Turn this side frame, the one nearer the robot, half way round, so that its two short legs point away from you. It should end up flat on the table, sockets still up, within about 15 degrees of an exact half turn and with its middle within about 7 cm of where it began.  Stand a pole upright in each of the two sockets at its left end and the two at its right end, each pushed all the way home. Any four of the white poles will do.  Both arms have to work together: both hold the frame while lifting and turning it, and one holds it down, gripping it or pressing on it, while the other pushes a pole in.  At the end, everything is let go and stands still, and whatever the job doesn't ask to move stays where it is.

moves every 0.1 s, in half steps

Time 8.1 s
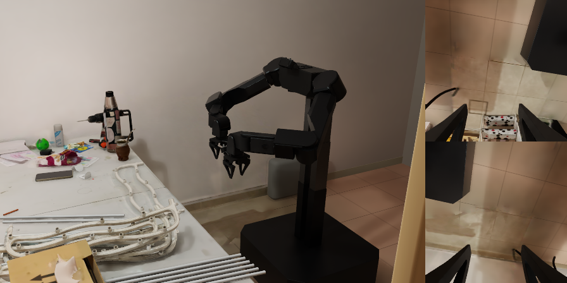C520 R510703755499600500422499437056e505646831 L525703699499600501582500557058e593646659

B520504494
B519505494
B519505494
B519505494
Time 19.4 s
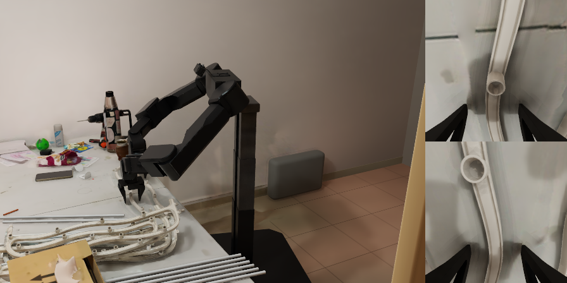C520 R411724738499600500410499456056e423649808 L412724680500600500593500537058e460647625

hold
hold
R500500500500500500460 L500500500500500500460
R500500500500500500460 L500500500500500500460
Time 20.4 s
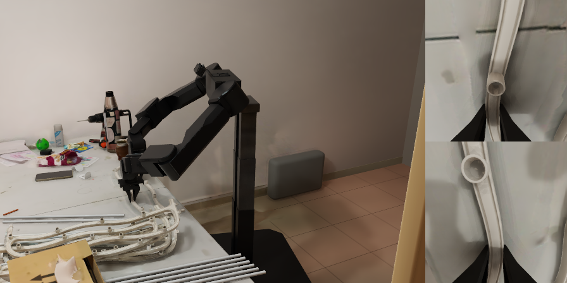C520 R411724738499600500410500456015e422648808 L412724680501600500593500537015e460647625

R489458496500496500490 L499460496500494500490
R464442486498482502490 L496442487500482502490
R442432474495472503490 L497434479501472504490
R420434456497460504490 L507438471501458506490e523462459
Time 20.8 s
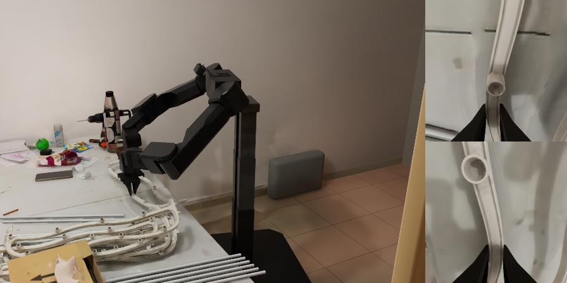C520 R403715738499600501418500443015e419642804 L413715680502600500586498551015e461645622

R414444445498450502490 L519446471499448504490e525462460
R427462441498450500490 L532460477497448504490
R446480446498450498490 L544478491499446504490
R462492447497450495490e480434412 L556490505502446502490
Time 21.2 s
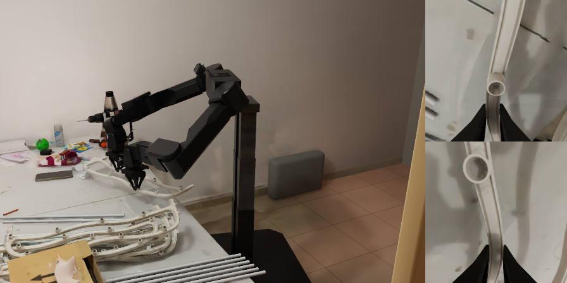C520 R389711728498600499446499416015e414633787 L420709679502600499560500580015e464643618

R471492444497450495490e478390401 L559496512502448500490e515508492
R463482453504442503490 L546492526503448505490e497504506
R468488450504444503490 L540490527497450504490
R479510456506446501490 L542510539500450502490
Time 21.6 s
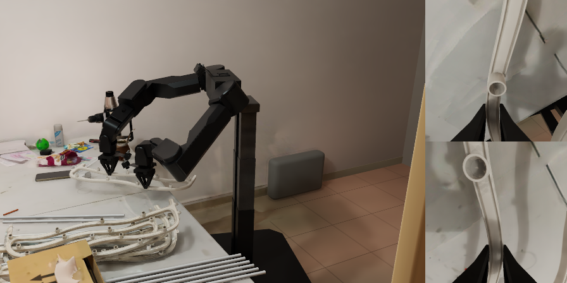C520 R381709716499600497483496402015e412617768 L429709683500600499523500597015e464646620

R484524461506446501490 L542524550502450500490
R494544464504454501490 L537542545500456500490e480544547
R497554471504462501490 L528554541500462500490e486544546
R507550483503476496490e511554482 L520542526498476498490
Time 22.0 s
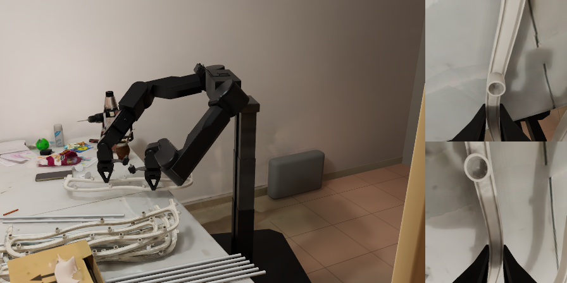C520 R379715708498600499516500401015e415618755 L435716692500600500493500600015e461655629

R507542495502488498490e506554501 L515536517500484498490
R512538498 L508524501500492500490
R501526506 L498520500
R495522507 L492516497
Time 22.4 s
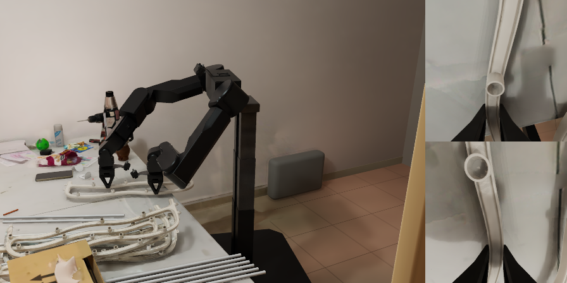C520 R380721707498600499520500402015e416624755 L437721694501600500490500599015e463660632

R497526508e505534509 L496518497e504506501
R501522508e502530511 L501514496e502502498
R507518507499504496490 L503504494
R503506507500504498516 L499500496500498500516
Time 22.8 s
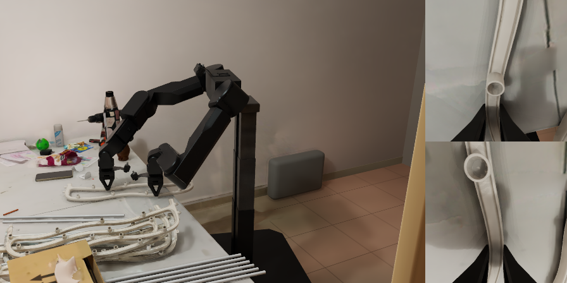C520 R380723707498600500521500402015e416628755 L437724694500600500489500599015e463661632

R501504508500504498516 L499500496500498500516
R501504506498502498514 L499500496500498500515
R501504506 L499500496
R501504506 L499500496
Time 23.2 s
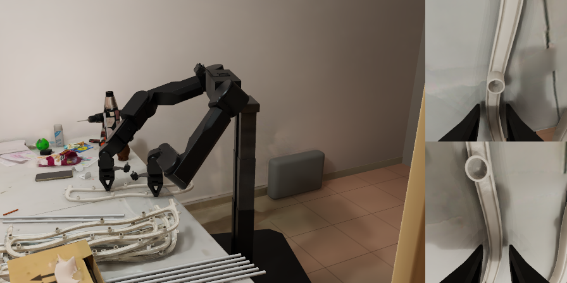C520 R380723707498600500520500402029e416628755 L436723694500600501489499599029e463661632

R501504506 L501502496
R501504506 L501502496
R501480506500502498523 L501474494500500500524
R499454506500500498523 L501448492500500500524
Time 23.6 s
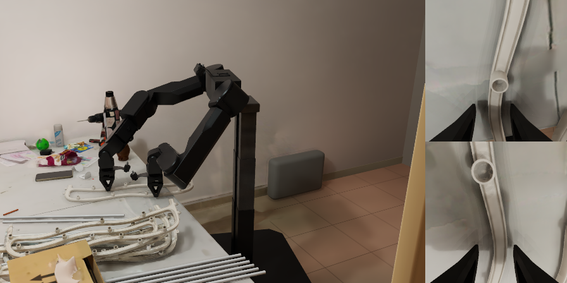C520 R381723709500600500518500402044e416627757 L436721693501600500486500599045e463659631

R491446515500516502517 L498444486501524504517
R474440520499534506506 L504456476501546504505
R467452541497556504500 L515472450498564500500
R466462559498574502500e487512565 L510474439498580500500e514400429
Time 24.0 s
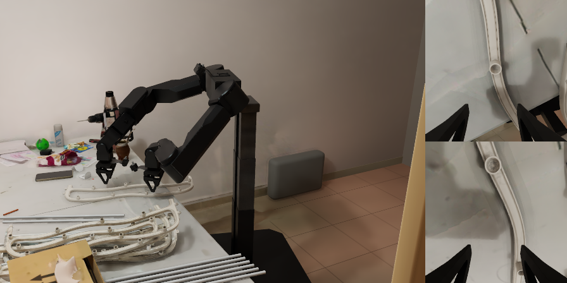C520 R377714717498600502486502401055e414625764 L436714690500600503525497597055e462647623

R471470566496582501500e491532578 L490476429496584501500e511390435
R487486563494586499500 L469480428493586503500
R506500560495586495500 L445492432493584503500
R516500549491588494500 L429500427493580503500
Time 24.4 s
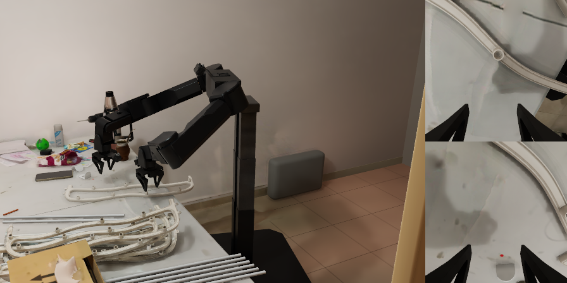C520 R374711729496600503434499425055e415637780 L431710681501600504581497558055e461629616

R530498541489594494500 L404502433493578505500
R527496559496602497500e563626598 L395502440491578503500
R547498561495616493500e556588623 L379504459491580503500
R561504581508616491500e544542635 L373502481495582503500e424486578
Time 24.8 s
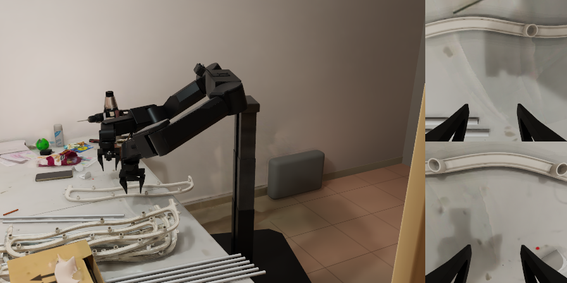C520 R379711735499600498401499488055e423654794 L413710672501600502600499497055e452620623

R576506552511588498500 L370504490495580503500e424500590
R583492492501570504500 L372502502498576502500
R588486450497564506500 L383502523498578500500
R595494451497566504500e496492501 L390494541500582500500
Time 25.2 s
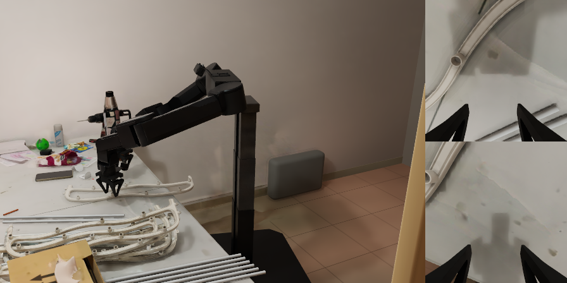C520 R392711738500600501415499553055e427656809 L389712675500600504579502439055e437618643

R591500452500570502500 L412496532493582503500
R588498444500570502500 L434506522490576500500
R581498428498564502500e482504426 L451510516492560501500e482512560
R579498412498554502500e481504406 L459508514491548503500e490524539
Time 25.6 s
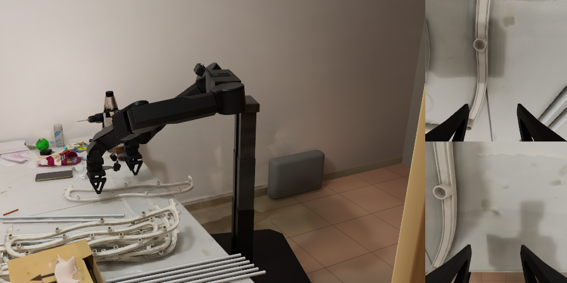C520 R408714732502600502459498591055e426657802 L375711681499600500538500407055e430614662

R561492423497544504500 L476510524502532498500
R538484431497538506500 L485514520498526500500
R527488450497528506500 L492510511496516499500
R519490459499518504500 L500508500496504499500e504524490
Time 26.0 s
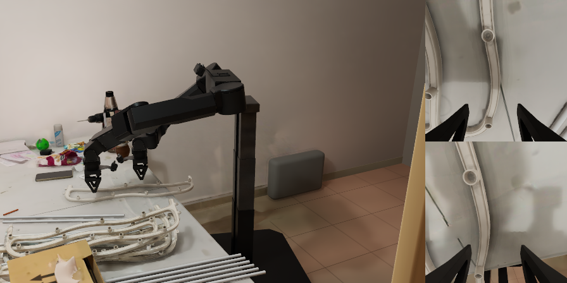C520 R417714722502600501487499599055e425659789 L371711683498600499523499403055e429616665

R504488474499508504500e489484470 L504510499e505524485
R495490483e488482484 L512514514509498495500
R486484488499498508500 L508510491
R488484488499498506500 L504506487
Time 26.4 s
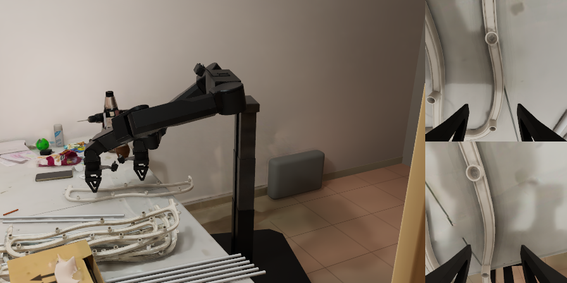C520 R418715721502600501490499599055e424659787 L371712685500600501522501402055e429618664

R492486489 L502502488
R492486489 L503502492
R496490487 L503502496
R499496492
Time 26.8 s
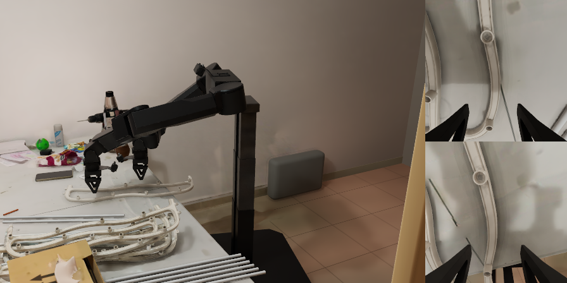C520 R417713720500600501489499599055e424658786 L371712684500600501523501403055e429618663

R501498496
hold
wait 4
R499516496 L498520498
R497534493 L497538495
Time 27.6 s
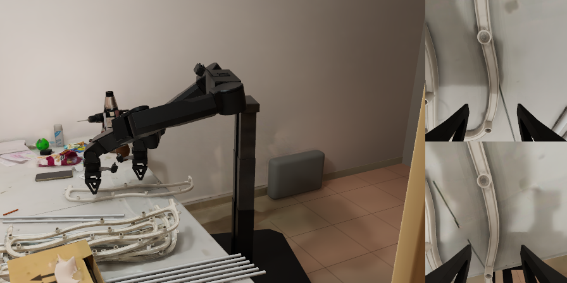C520 R415714719498600501487499599055e424658785 L372715683500600501522501403055e430619663

R503542496 L498542498
R512544504501504494500 L497530506
R512538504e508510501 L491516517e502528512
R510534504e502504500 L491516521e502530512
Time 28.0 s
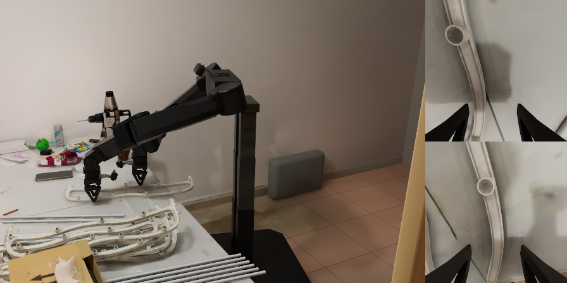C520 R416720718499600500488500599055e426661785 L371721680500600498522498403055e430625664

R503526505 L497524528506498501500
R499526504 L496522522
R506522503 L492508523
R512518504 L490498523
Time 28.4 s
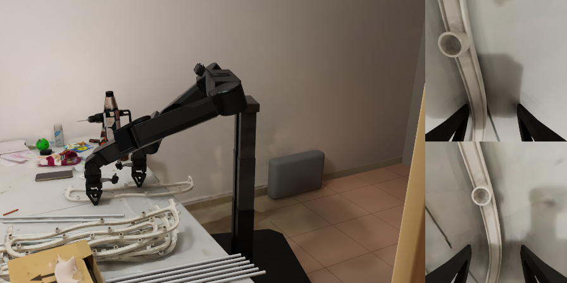C520 R414722719497600501488499599055e426661784 L372725680501600499524499403055e431629665

R514514502 L492494521
R514512502 L494496521
R510510502 L494496523
R506506501 L495496519
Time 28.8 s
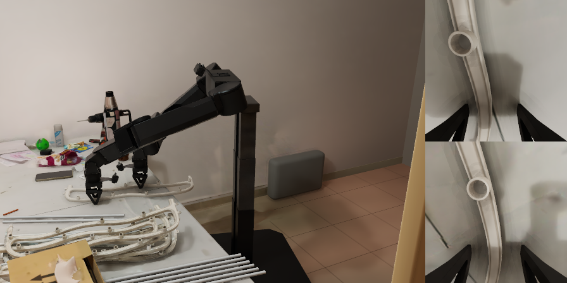C520 R416724719499600501488499599055e427662785 L372725682500600500523500403055e431629666

L496496512
hold
L497498495
L498498498
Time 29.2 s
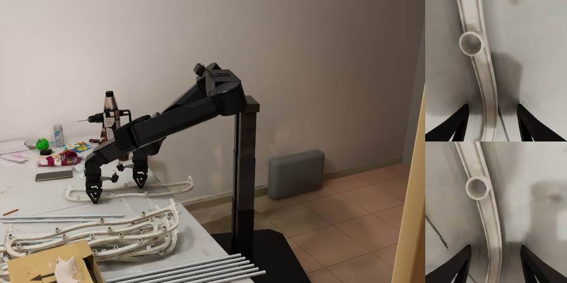C520 R416724719499600501489499599055e427663785 L372725683500600500523500403055e431629666

hold
hold
hold
R500498500500500500460 L500500500500500500460
R500500500500500500460 L500500500500500500460
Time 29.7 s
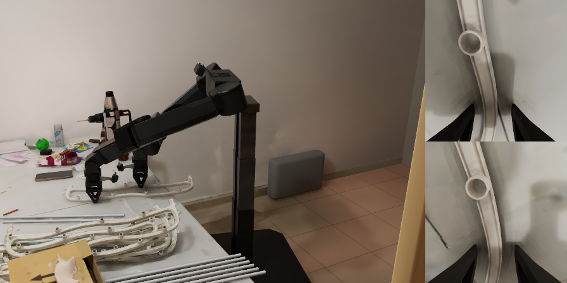C520 R416724719499600501489499599031e427663785 L371725683500600500523500403032e431629666

R500500500500500500460 L500500500500500500460
R500500500500500500480 L500500500500500500479
R500500500500500500486 L500500500500500500486
R500500500500500500486 L500500500500500500486
R500500500500500500486 L500500500500500500486
R504478503500496500490 L509478497500496500490
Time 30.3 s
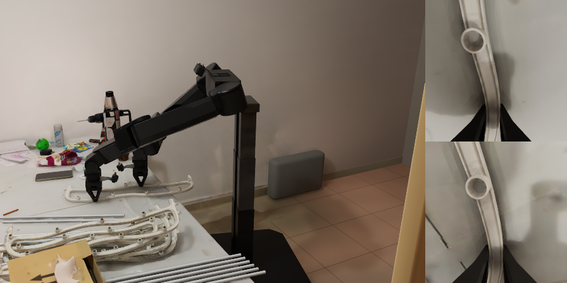C520 R416724719499600501488499599015e426662785 L372724683500600499523499403015e431629665

R505456505500492500490 L515456494500492500490
R506442515500478502490 L539442484502482498490
R498438522499464504490 L549436476504470501490
R507440534500452502490 L582442471506460501490
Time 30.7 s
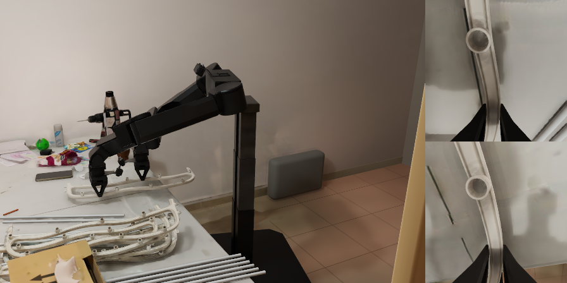C520 R418716721500600501472499596015e422655788 L380716678500600497542498409015e434624653

R516444537500444502490e461412550 L606448471506452501490
R505458533500440502490e464410545 L610462473506450499490
R487472532501438504490 L597476479508448501490
R479486529502444502490 L595492487508448501490
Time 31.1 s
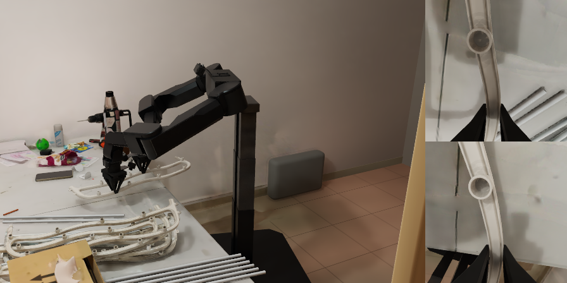C520 R418710725500600499435500576015e417641796 L400709670500600496574497433015e447630631

R481490527502444500490 L602500494510448500490
R472488522501444504490e483432517 L591494499510446504490
R460486512499446506490e481430507 L586486492501438504490e563472427
R463486506501444506490 L602490498498432502490e564464429
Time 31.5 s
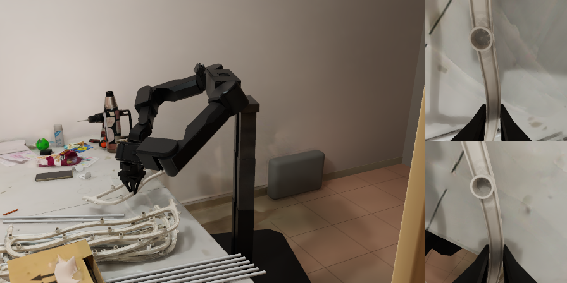C520 R414709728500600500410500543015e414631799 L418710671500600501595500469015e462640619

R476496496500446502490 L607492503494448501490
R473500502504444503490 L599500528500450500490
R470500495503442505490 L598504534504448501490
R474510486501444504490 L593510540502448500490e543522483
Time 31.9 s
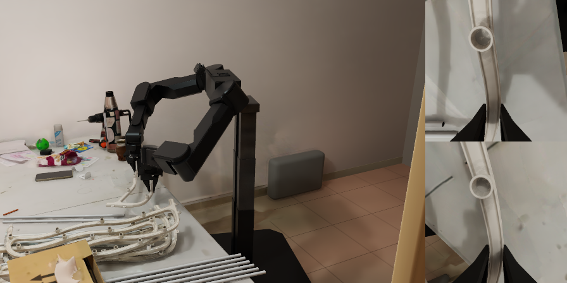C520 R410711727501600500400501504015e413626796 L437711677500600499600500510015e473643612

R474518484501442504490 L589518547502448500490e534528493
R475532482501450504490 L573530547500454500490
R478540484504454503490 L563540549502458500490
R481532493504468503490 L542534539502472498490
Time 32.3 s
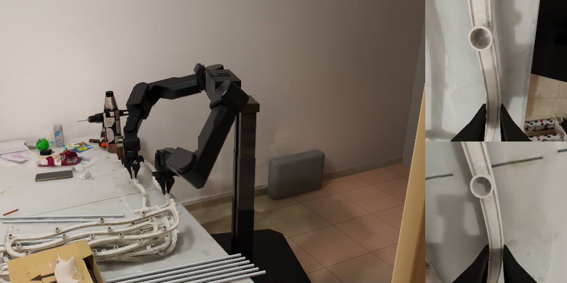C520 R407717723500600499405500468015e412625787 L450718685500600499591501543015e478651613

R482522499504482503490e501508480 L527522533504484499490e487516516
R484516501501492504490e503512494 L510516514502492500490e478492509
R489522504 L504516501
R493522507 L502518500
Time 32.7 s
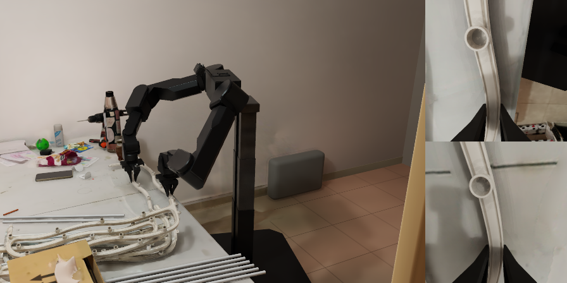C520 R406721722500600499407500462015e412627785 L452721687500600500588500547015e477652615

R491522507 L500522500
R491516507 L500516502e485494506
R493510505 L502508500e485492504
R493502505502500502521 L500502498498502498521
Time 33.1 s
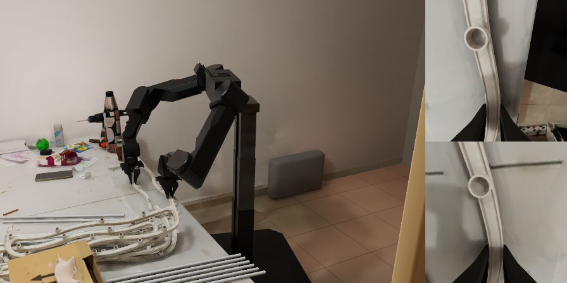C520 R406723722500600499407500463015e412629784 L452724687499600501588500547016e475652615

R491500505502500502521 L498500502498502500521
R491500505502500502518 L498500500498500500519
R491498505
R495498503
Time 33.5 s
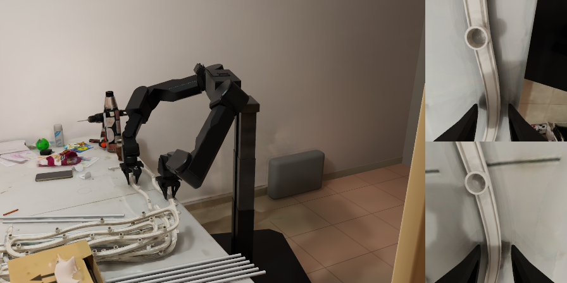C520 R405723722500600500407500463034e412628784 L452724687500600500588500547034e475652615

R496498501
R498498502
R497468504 L500472500
R497440504 L500444498
R497430520481512503500 L523426473504492503500
R484436546466526507500 L546426441506480503500e557434437
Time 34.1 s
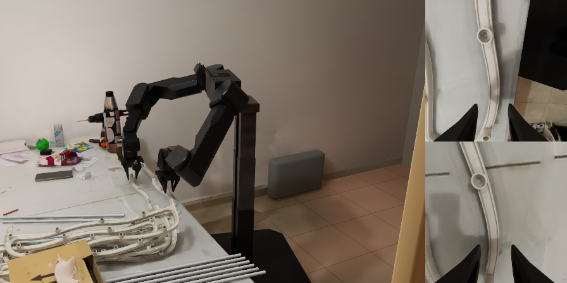C520 R404715724497600494405495469034e413625791 L453715685500600500586500551034e477647612

R492460582461532504500 L580442398500470498500e597416415
R500474583459534505500e547522666 L588450387498468500500
R510480575455536503500e563534658 L597456392500468498500
R522492577454536498500 L605460392501466496500
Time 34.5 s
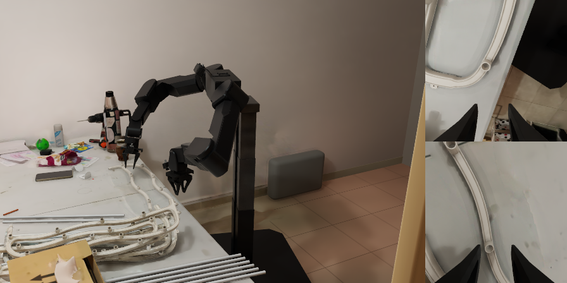C520 R400710739486593466401484497034e421627821 L468707664499600500572501570034e498630598

R513492579457534503500 L597456392500466498500
R505490578457536505500 L595456390498464498500
R503496580457536503489 L590464385496464497500
R506504584459536503489 L591470381497464495500
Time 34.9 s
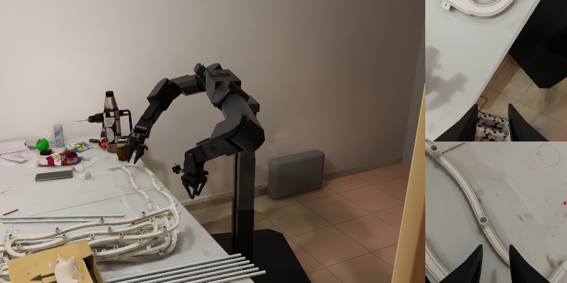C520 R399709753470577444405483527026e435631842 L484700644498600502553499585034e523606594

R502508585459538503484 L584482374496460497500
R502510584459538503491 L582494360493454495500
R501514581461538502489e572520553 L583506356491454492496
R499516581463536502495e564520543 L577510353491454494500
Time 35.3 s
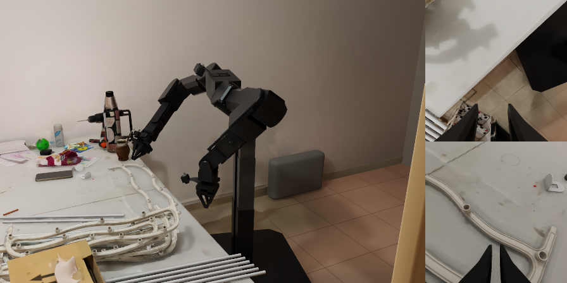C520 R399709766453555431415493553006e448634853 L496699621497600503526498596032e537588598

R494516572473530502492 L577516353493452493494e512450516
R491514565486524500500 L576516346493452493500e498466510
R489502539492514501500 L574516346491456492500
R494502523498506500500 L565510341488456496500
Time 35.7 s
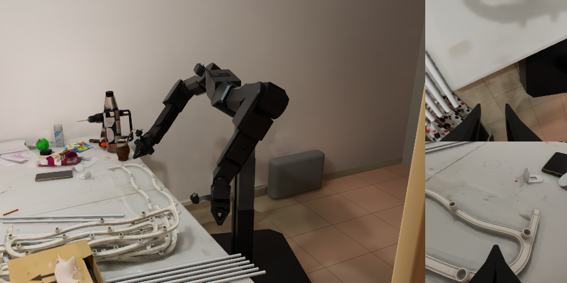C520 R398711773444547432422499563000e453636856 L507704596498600504495496600028e537584599

R497502516 L570510358491458494500
R497500516 L562510370491462494500
R498500514 L548508405494472497495
R498500514 L534510429496482497495
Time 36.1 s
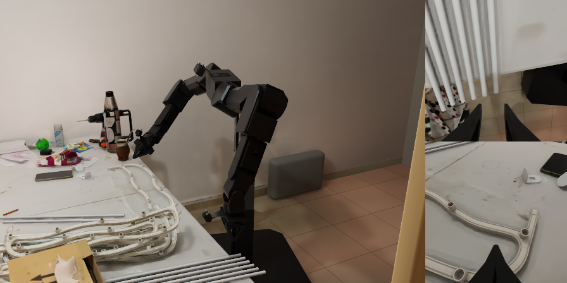C520 R398711774444547432422499563000e453636856 L517706575499600501472499596024e536586599

R500502512 L520506465498490498500
R501502508 L511502482
R499500504 L506500501
L504500503
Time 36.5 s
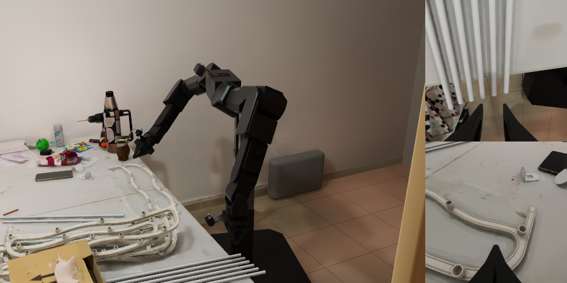C520 R398711775443547432423499564000e454636857 L519706572500600500470500595023e535587598

L504500501
L504500503
L504500501
L504500501
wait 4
R502520498 L484516501
R505542497 L465532504
